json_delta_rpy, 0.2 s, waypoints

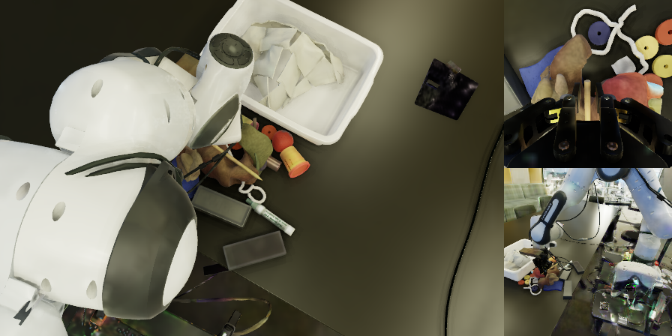R 548 151 77, -14 18 -97, 98 -8 -15, 23. Camera 286 -114 1029, 25 14 -96, 48 -88 0

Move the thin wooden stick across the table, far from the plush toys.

{"arm": {"position": {"x": 1.3, "y": -0.8, "z": -2.1}, "rotation": {"roll": -0.2, "pitch": -1.1, "yaw": 0.0}, "grip": 0.00}}
